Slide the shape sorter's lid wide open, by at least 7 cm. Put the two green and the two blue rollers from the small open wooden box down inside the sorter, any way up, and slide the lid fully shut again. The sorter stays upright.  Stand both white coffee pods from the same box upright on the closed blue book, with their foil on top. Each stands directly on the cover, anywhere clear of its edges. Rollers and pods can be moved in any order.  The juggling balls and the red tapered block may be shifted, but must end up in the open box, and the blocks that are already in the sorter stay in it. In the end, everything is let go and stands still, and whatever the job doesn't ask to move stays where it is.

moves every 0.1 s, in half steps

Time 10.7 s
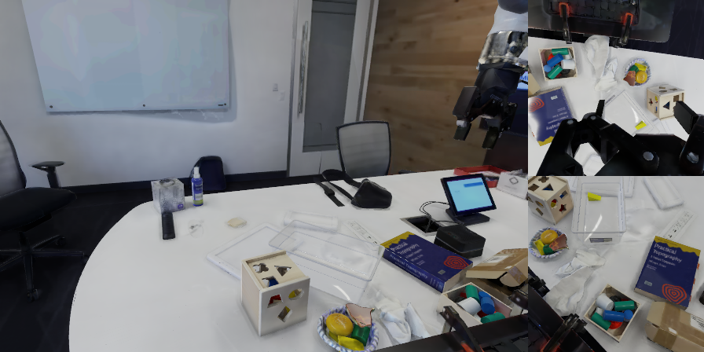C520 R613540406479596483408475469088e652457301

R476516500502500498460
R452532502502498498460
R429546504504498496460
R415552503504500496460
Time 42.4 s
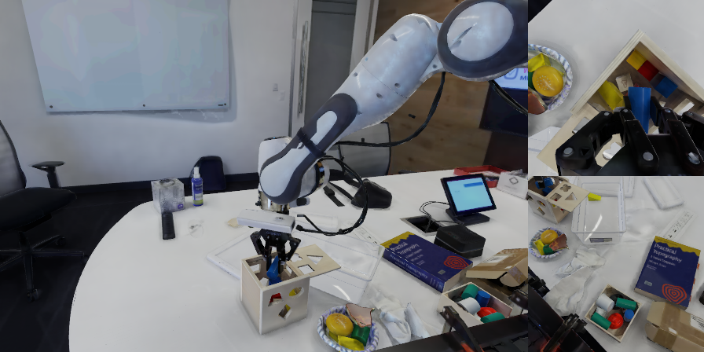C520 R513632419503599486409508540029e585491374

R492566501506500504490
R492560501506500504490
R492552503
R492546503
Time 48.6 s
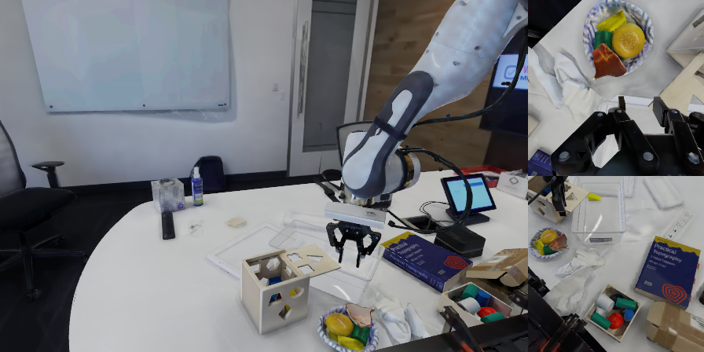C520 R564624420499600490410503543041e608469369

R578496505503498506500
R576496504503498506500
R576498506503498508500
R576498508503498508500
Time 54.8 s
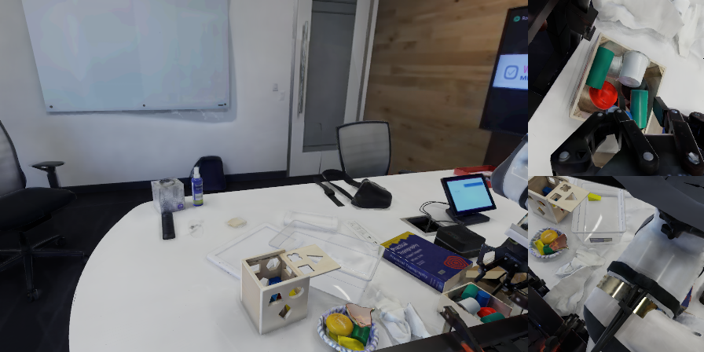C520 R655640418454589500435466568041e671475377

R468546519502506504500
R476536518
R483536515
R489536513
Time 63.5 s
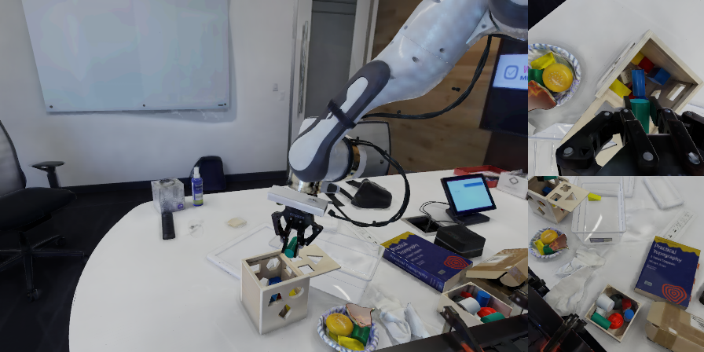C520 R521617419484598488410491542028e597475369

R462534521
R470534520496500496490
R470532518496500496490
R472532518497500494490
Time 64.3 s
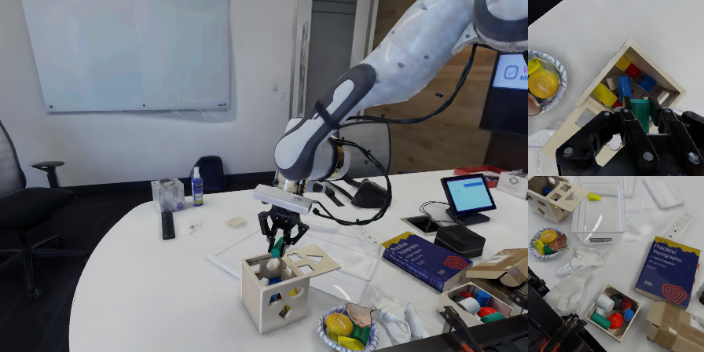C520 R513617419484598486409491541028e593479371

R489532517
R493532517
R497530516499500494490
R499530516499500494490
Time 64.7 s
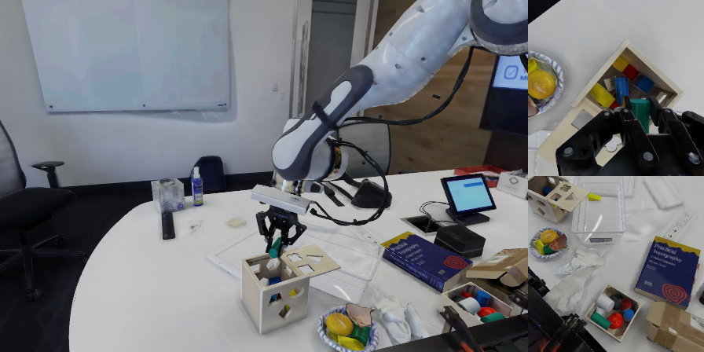C520 R512618420483598486409491541028e593480371

R499530516499500494490
R501530516
R501528516
R503520514
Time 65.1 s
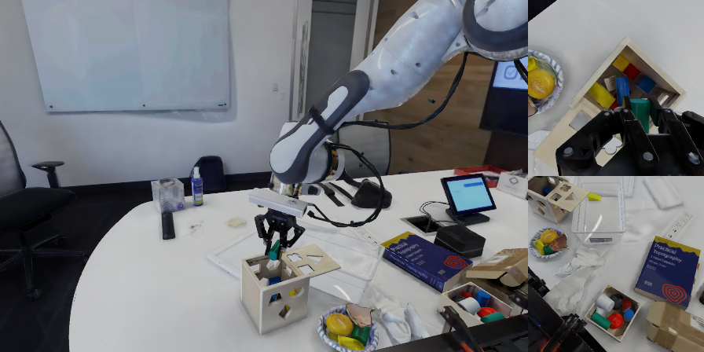C520 R511621420485598485409493540028e591482373

R503510510
R503500506
R504494502
R504492500
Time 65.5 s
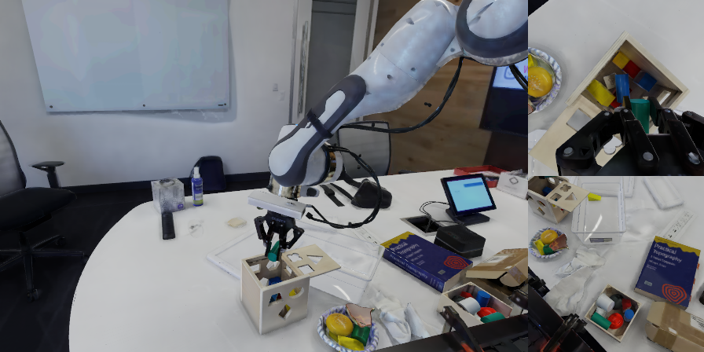C520 R511622422486598485409493541028e591484374

R504494498
R504494496
R502494496
R502496496
R502496496
R502496496
R502496496
R501518492
R497542488498502500490
R493566483
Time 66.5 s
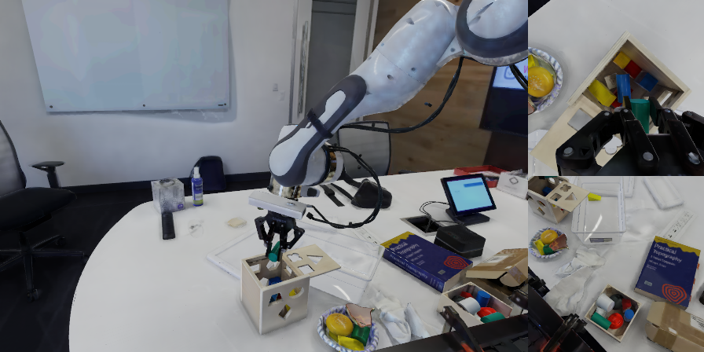C520 R512623421487598484409494541028e590484374

R485582483498504500490
R481572488
R476568494
R472560498
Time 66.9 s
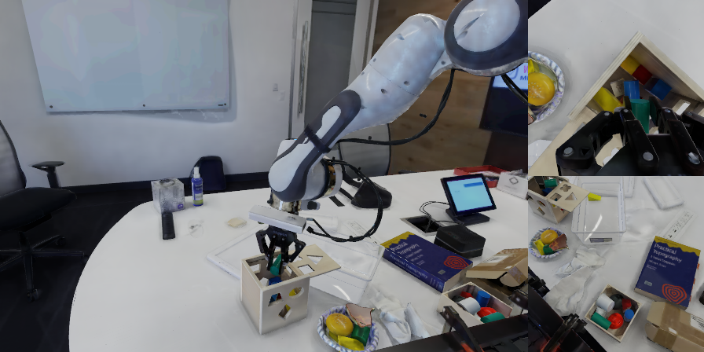C520 R513631418488598483409496541028e588488376

R470556501
R472550502500504502490
R474552502
R474548504
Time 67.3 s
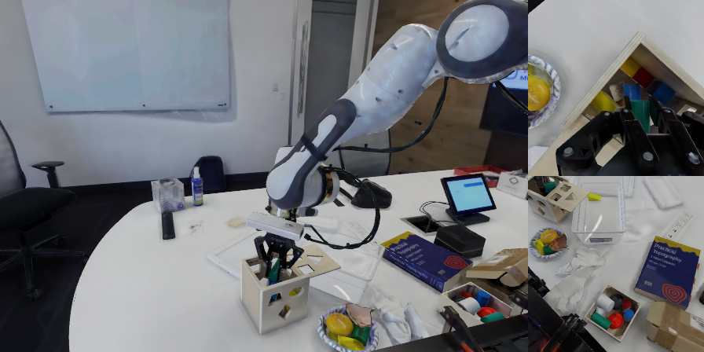C520 R512636418489598482409497542028e587491377

R474544504
R474540502
R474538502504502504490
R474538502504502504490
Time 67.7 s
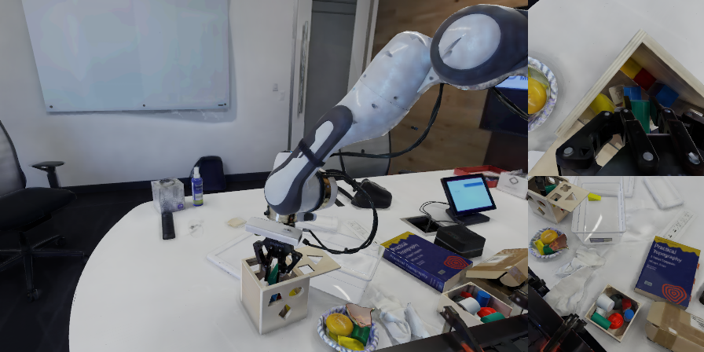C520 R511639417489598482409497542028e585494377

R476534504504502504490
R478530504504502504490
R479524506504504504490
R479522506504504504490
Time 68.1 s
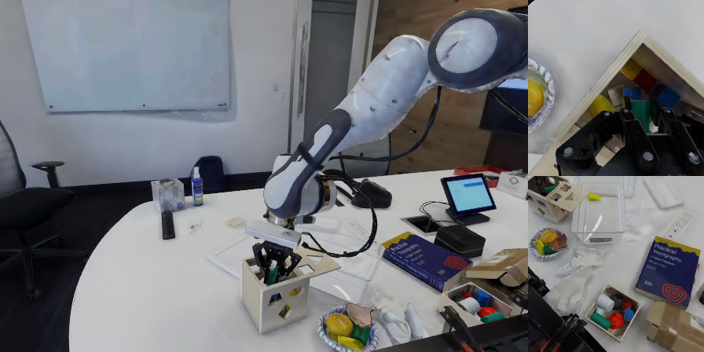C520 R511640417489598482409497542028e585495378

R479520506502502504490
R480520504
R482520502
R488516501
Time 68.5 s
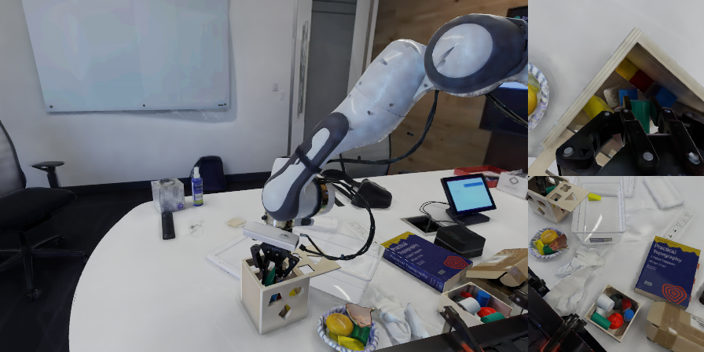C520 R509642418488598483409496542028e584497378

R492508501
hold
R500496502
R502494502
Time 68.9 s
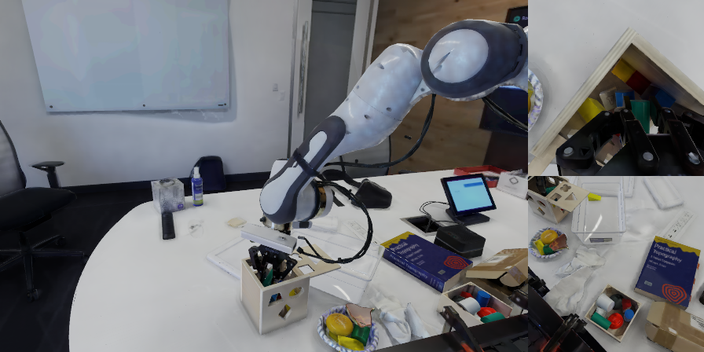C520 R508643418487598483410495543028e583498378

R504496500
R506496499
R506496499
R506496499
R506496499
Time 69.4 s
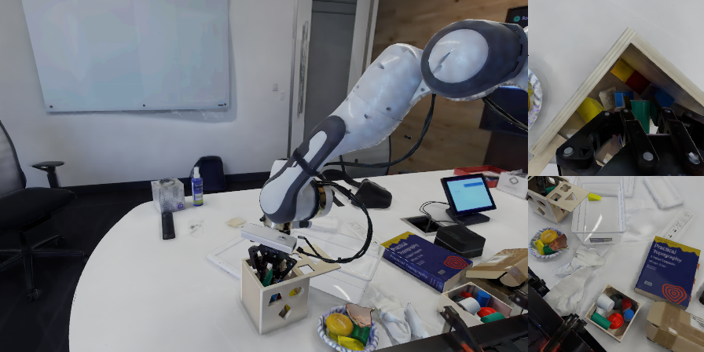C520 R508643418486598483410495543028e583498378

R506496499
R506496499
R506496499500500500514
R506496499500500500511
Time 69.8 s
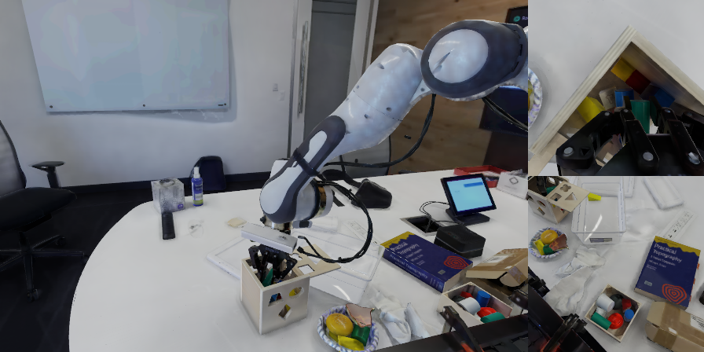C520 R508643418487598483410495542032e583498378

R504496496500500500511
R504496496
R504496496
R504498496
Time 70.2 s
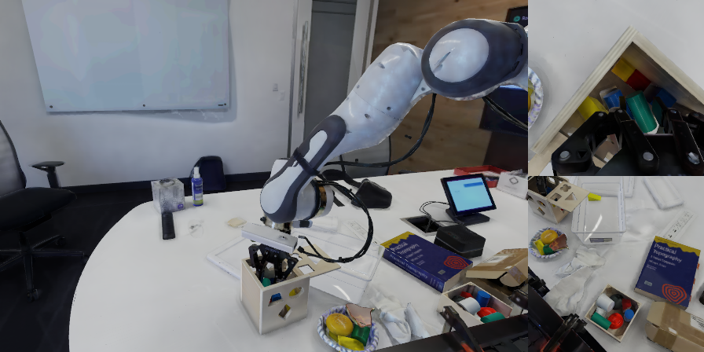C520 R508643418487598483410495542039e583498378

R504498498
hold
hold
hold
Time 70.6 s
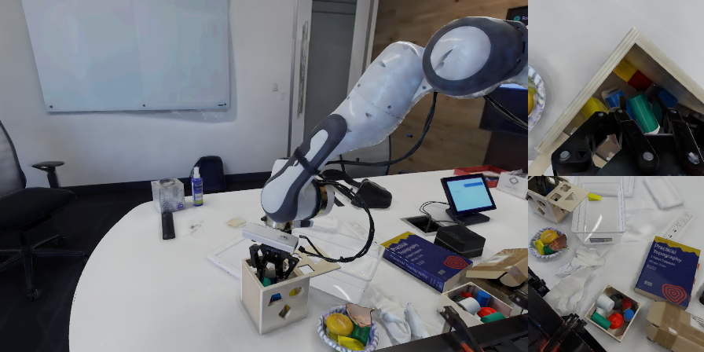C520 R509643417487598483410495542039e584497378

hold
R501474506
R505446510
R511420515
R515404513
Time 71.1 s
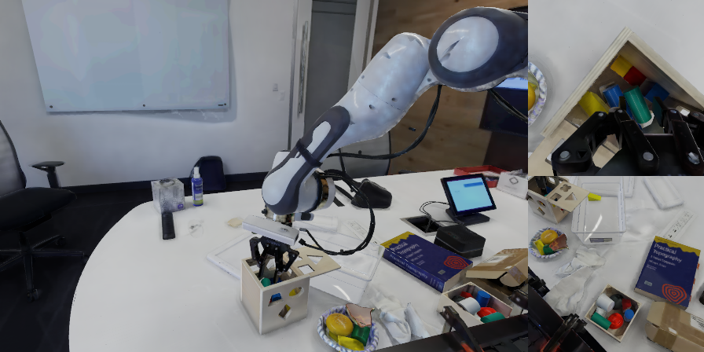C520 R508636420486598485410494543039e585493377

R531404509498502498500
R544410506498502496500
R568436500503506492500
R585460495505508490500
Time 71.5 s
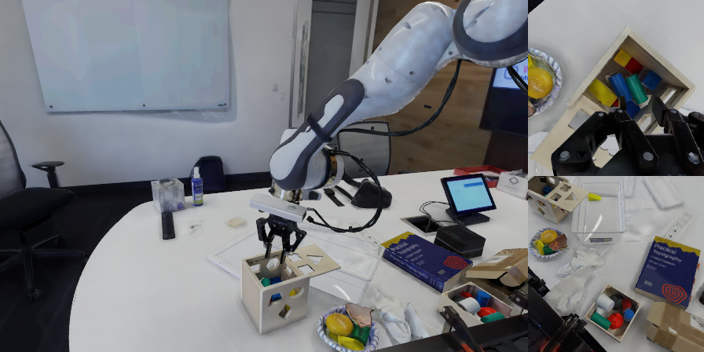C520 R514624422487598486410494544039e590484373

R597480492505510488500
R599492492507512489500
R597496494511512489500
R595496496513512489500
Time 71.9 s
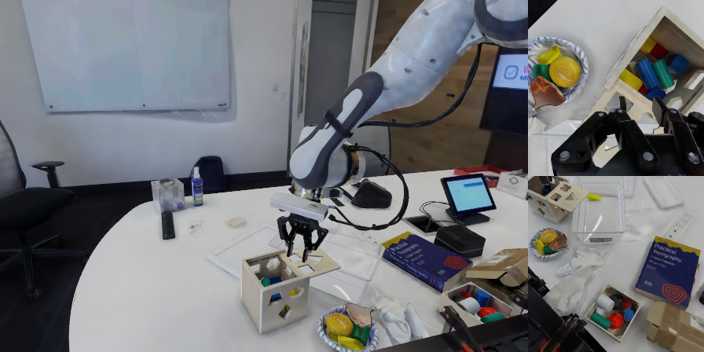C520 R529623422491599488412497548039e595477370

R593494496511512491500
R591492496509512493500
R591492496506514497500
R589494497504514498500
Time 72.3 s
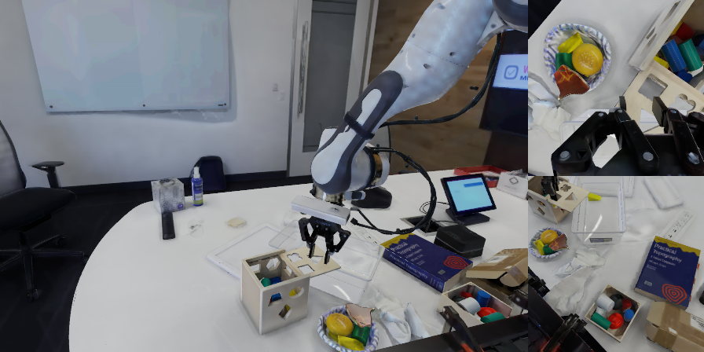C520 R544623422493599492415499553039e599472368

R589496497504516498500
R588496501502514500500
R586496501502514500500
R586496503502512502500
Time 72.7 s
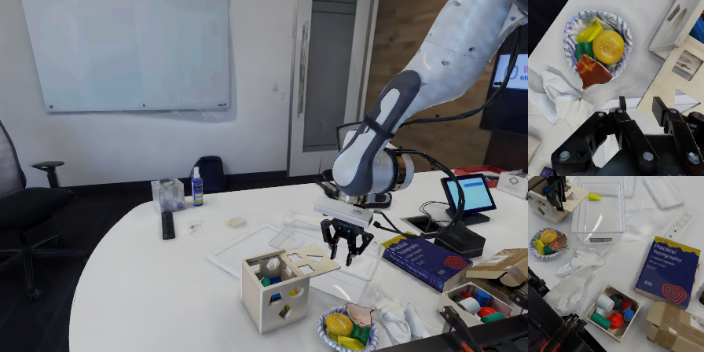C520 R559624421494600492420500560039e604469368

R584496503502512502500
R584496503502510502500
R584496505502510502500
R582494505504510500500
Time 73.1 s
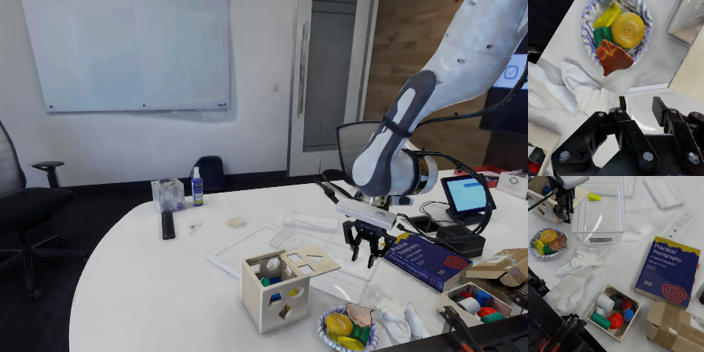C520 R573625421493599493424500565039e610467368

R582494507504510500500
R582496507504510500500
R582496507502512502500
R582496509502512502500
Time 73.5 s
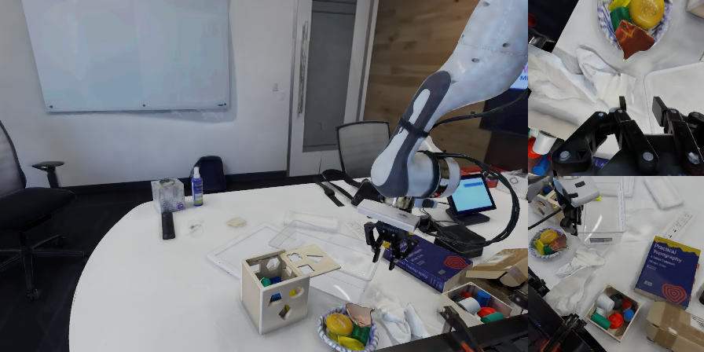C520 R588625421493600493429500570039e615465368

R583496511502510502500
R581496511504510502500
R581496513504510502500
R581496513504510500500
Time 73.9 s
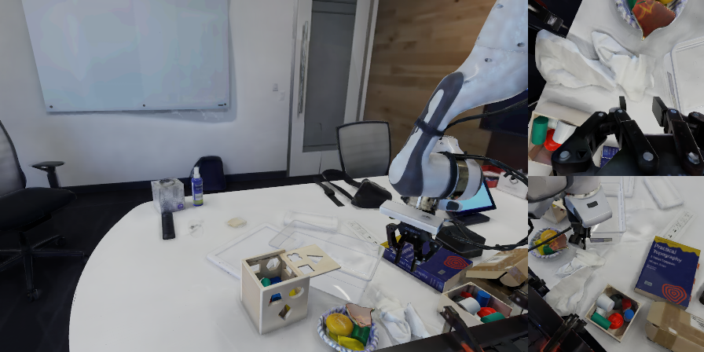C520 R602626421493600493434500575039e620464369

R579496513504510500500
R581496513504510500500
R581496515504510502500
R583496515502510502500
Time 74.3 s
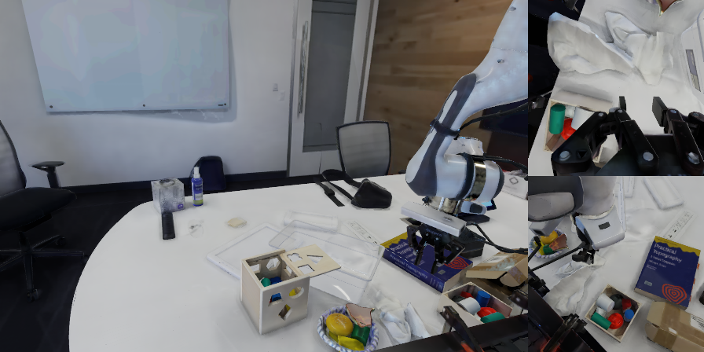C520 R616627420493600494439500579039e625463370

R583496517502512502500
R583498517504512500500
R583498517504510500500
R585500517504510500500
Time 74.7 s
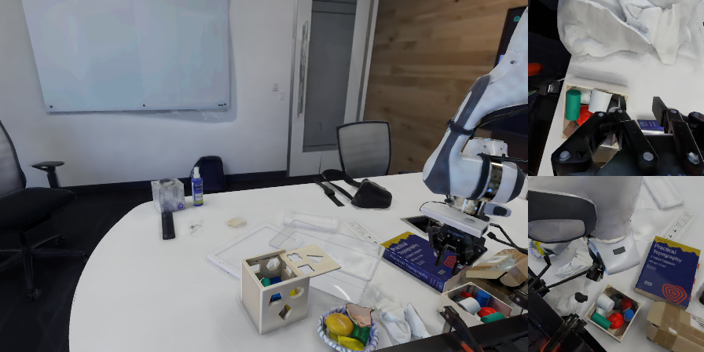C520 R630627420492600495444500583039e631463371

R585502519504510500500
R587504521504510500500
R587506521502508500500
R589510522502508498500
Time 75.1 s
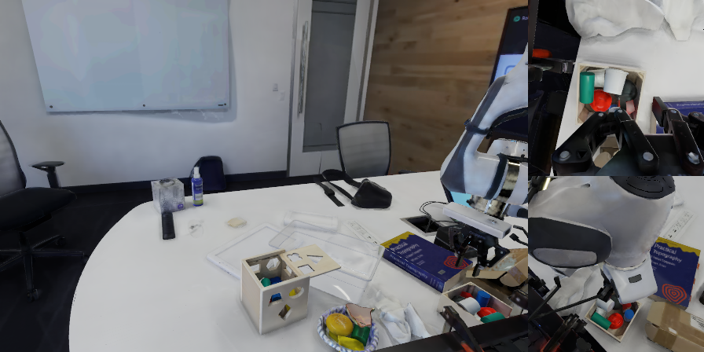C520 R644627420492600496450500586039e636463372

R560510521
R554514523
R550516526502502500500
R552518528
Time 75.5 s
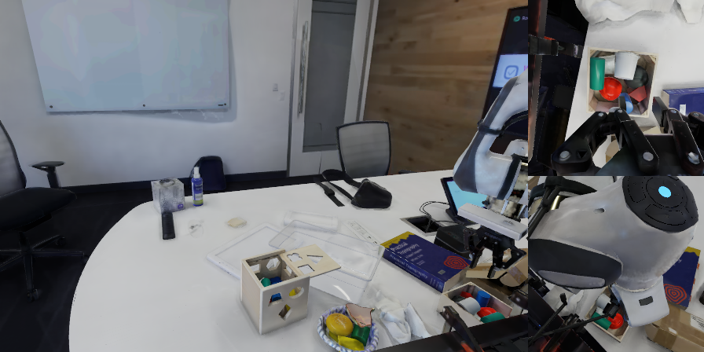C520 R652627419492600496452499588039e639463372

R542518530
R538518531502500498500
R532518531
R529518533502500498500
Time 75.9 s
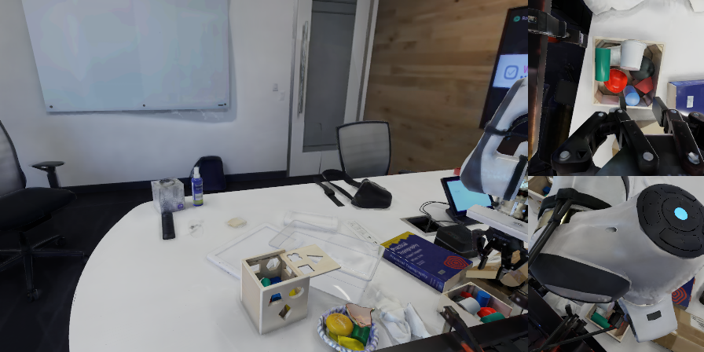C520 R657628419492600497453499588039e642464373

R529518533
R529516533502502498500
R529516533
R530516531
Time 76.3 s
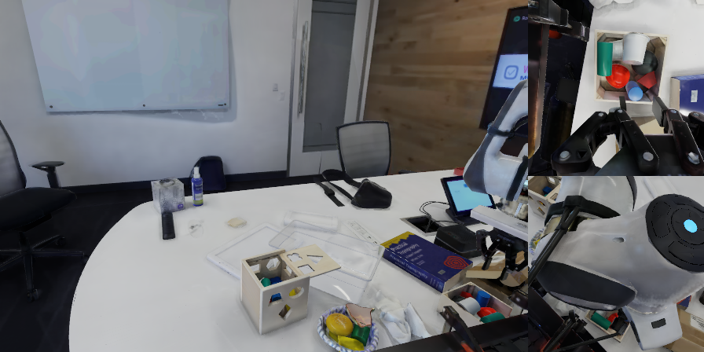C520 R660629419492600497454499589039e643464374

R528516530
R522516530
R517516532
R511514531
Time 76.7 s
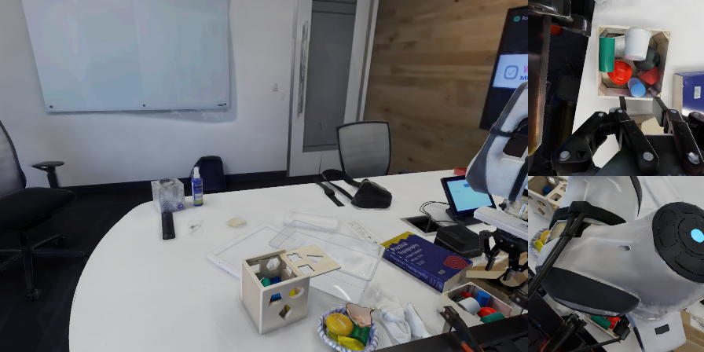C520 R662629419492600497455499589039e644465374

R509514531
R509512531
R509512531
R508512527
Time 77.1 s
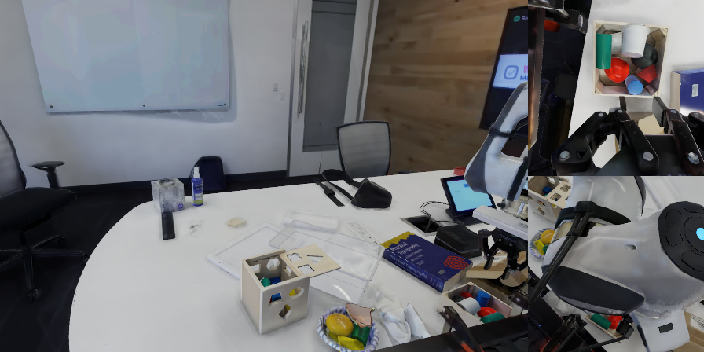C520 R663630421493600498454499589039e644466375

R507512517
R503508508
hold
hold
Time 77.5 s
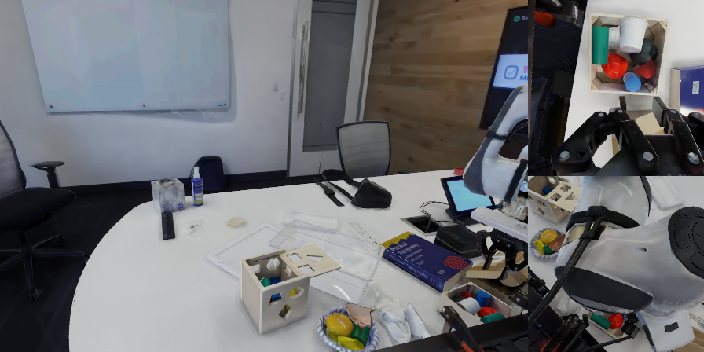C520 R664631423493600497454499589039e644467378

R496496498
R496494498
R496494498
R496494498
R496494498
R498494498
R498494498
R498494496
R494516496502502496500
R489538493503502492500
R485558491503502488500
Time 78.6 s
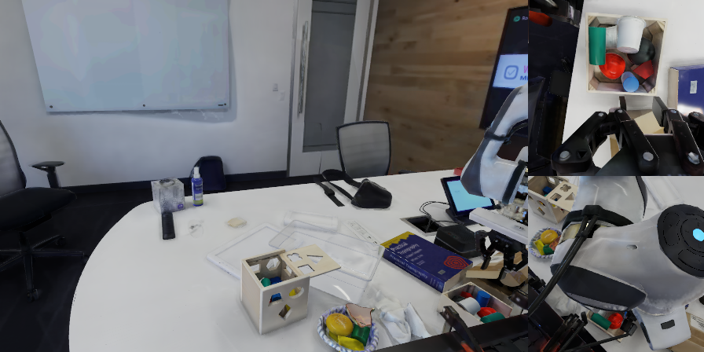C520 R663632423495600500454498589039e644468379

R485578489501500486500
R491578489499500488500
R499574492499502494500
R504566498
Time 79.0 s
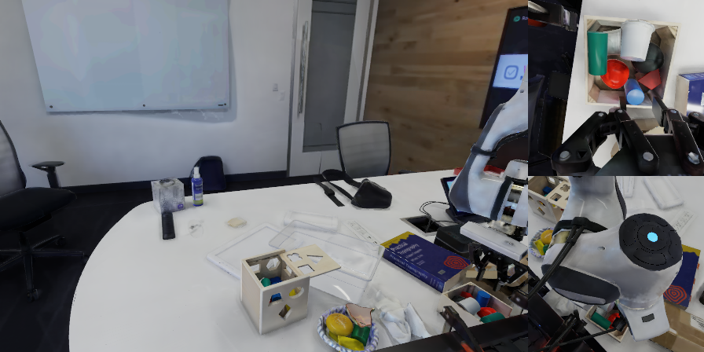C520 R660640421500600500454500589039e644474385

R507560507
R509554511
R507550511
R503548508
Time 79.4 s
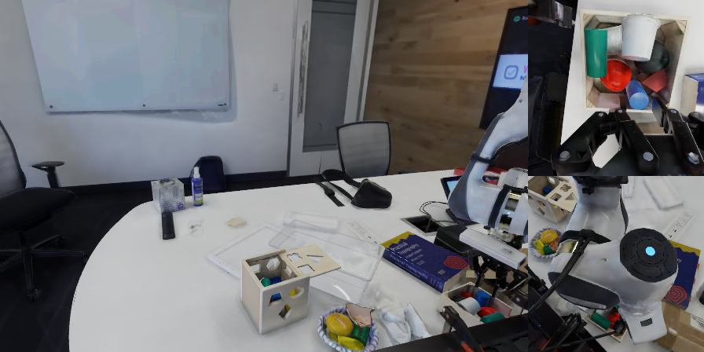C520 R661645421500600501455499589039e648478389

R501540508
R499538506
R501538506
R501538506
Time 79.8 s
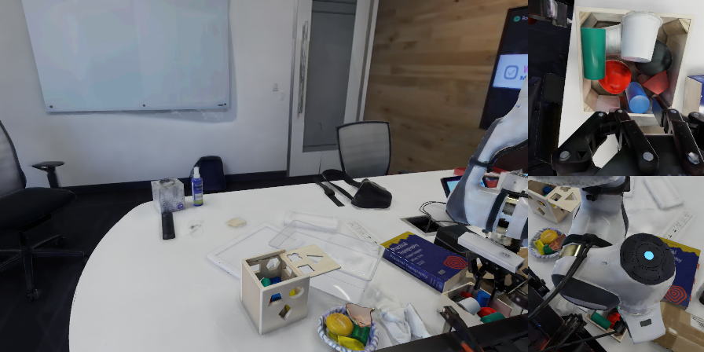C520 R661648422500600501455499589039e649481391

R502538504
R502534504
R502530504
R502526504
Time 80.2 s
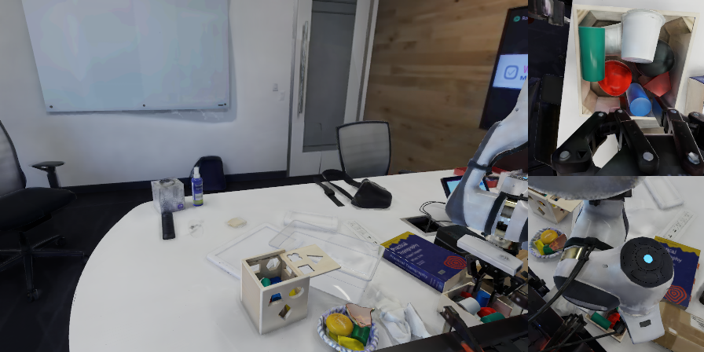C520 R661650422500600501455499589039e650483392

R502522504
R502520504
R502520502
R502520502
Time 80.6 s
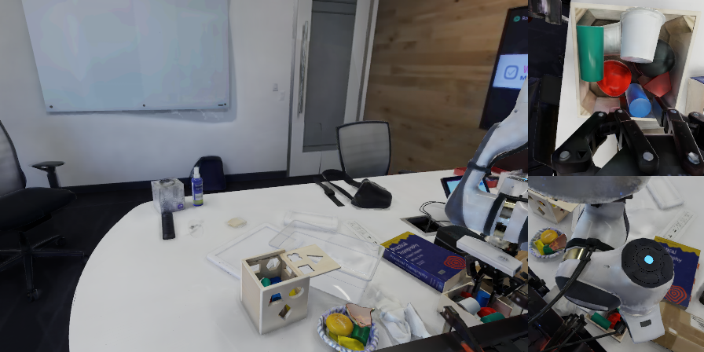C520 R661651422500600500455499589039e651484393

R502516500
R502510500
R500502502
hold
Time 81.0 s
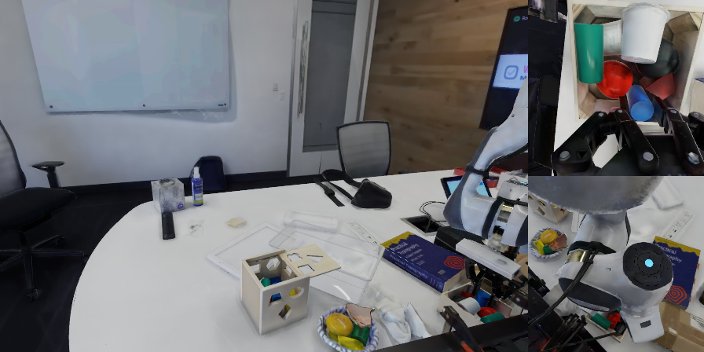C520 R662653422500600500455500589039e651486394

R500494502
R498494500
R498494498
R498494498
R498494498
R498494498
R498494498
R498494498
R498494498500498500461
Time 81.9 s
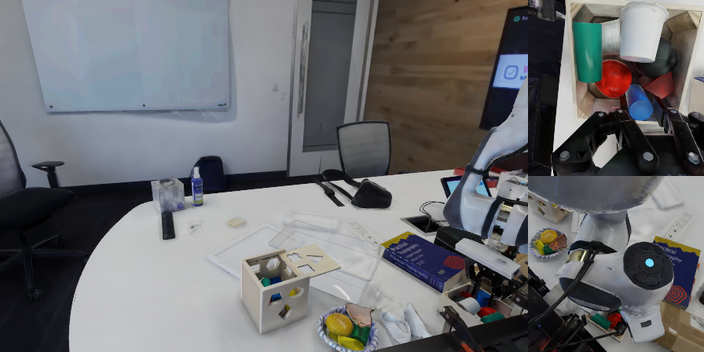C520 R662653422500600500455500589038e651486394

R498494498500498500461
R498496496500500500464
R498498496498500500471
R498498496498500500471
